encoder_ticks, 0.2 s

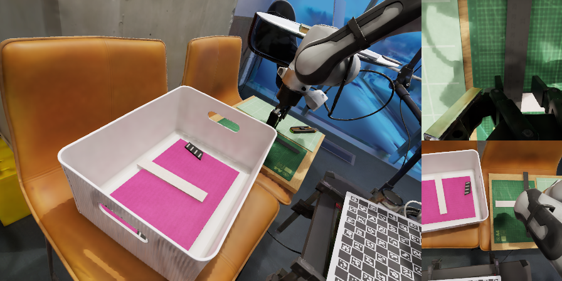R joints -27 45 1 -102 0 147 -27, 575 -281 54, -1 3 -100, 0 100 3, 41. Camera 455 442 440, 33 -73 -60, -77 -57 27
1735,2560,2058,882,2047,3726,1741,41

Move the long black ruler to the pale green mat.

1741,2585,2053,892,2044,3741,1749,41
